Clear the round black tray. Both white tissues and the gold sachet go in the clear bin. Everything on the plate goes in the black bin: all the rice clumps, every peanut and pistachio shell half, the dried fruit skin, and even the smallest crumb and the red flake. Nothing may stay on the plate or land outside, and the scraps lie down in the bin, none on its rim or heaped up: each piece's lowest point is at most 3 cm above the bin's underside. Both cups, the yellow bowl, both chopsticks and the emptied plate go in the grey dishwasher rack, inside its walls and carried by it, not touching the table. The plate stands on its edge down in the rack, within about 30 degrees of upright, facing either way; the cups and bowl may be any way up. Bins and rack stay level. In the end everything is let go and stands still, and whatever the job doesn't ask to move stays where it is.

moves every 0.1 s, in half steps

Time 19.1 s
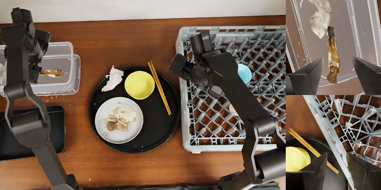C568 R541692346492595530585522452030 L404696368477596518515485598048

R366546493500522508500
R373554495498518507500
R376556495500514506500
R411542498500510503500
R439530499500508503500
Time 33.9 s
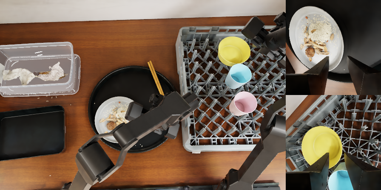C568 R599676369494593537577528443024 L503710312460591514586542473029

L486560508
L488556505500498500494
L491548502499498501494
L494536503500500500491
L494534503
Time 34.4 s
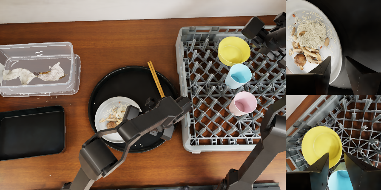C568 R599676369494593537577528443024 L500722313460591513587542473018

L497520503500500500479
L499508501500500500486
hold
hold
L499492499
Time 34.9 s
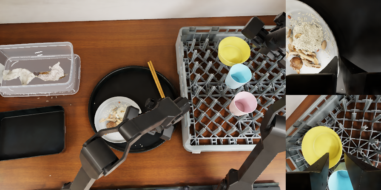C568 R599676369494593537577528443024 L500724314460591514587542473002

L499482499
L496468498
L493460498
L492458500
L489460500
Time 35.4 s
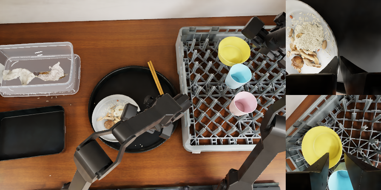C568 R599676369494593537577528443024 L499716313460591513587542473002

L493478501
L499492501
hold
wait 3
R482506495500494497500 L480490502501496499499
R462510494499486496500 L462482503501494499499
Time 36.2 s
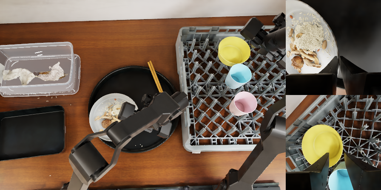C568 R597676369494593537579527445024 L496713314460591513587542475002

R424518488498470491500 L433472504503490494499
R397526483498460489500 L414464503503488492499
R378532479498454486507 L399472503505482490499
R376534478499452484507 L398482504505480490499
R376532478498452483508 L395494504505478490499
